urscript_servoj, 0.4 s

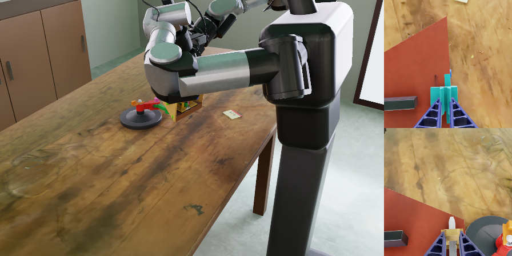R joints -90 -70 85 -100 36 -26 25, 455 -9 223, 23 84 -50, 97 -22 9, 14. L joints -78 55 -46 -104 101 82 127, 352 22 219, -6 -48 -87, -97 23 -6, 10. Camera -241 1130 788, 40 -76 -51, -88 -47 0
servoj([-1.5624, -1.2294, 1.4830, -1.7486, 0.6229, -0.4609, 0.4307]) # right
rq_move(220) # right
servoj([-1.3596, 0.9619, -0.8112, -1.8186, 1.7574, 1.4228, 2.2169]) # left
rq_move(231) # left

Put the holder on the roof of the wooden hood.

servoj([-1.5613, -1.2265, 1.4812, -1.7523, 0.6181, -0.4715, 0.4299]) # right
rq_move(255) # right
servoj([-1.3667, 0.9556, -0.8114, -1.7932, 1.7454, 1.4141, 2.2186]) # left
rq_move(255) # left
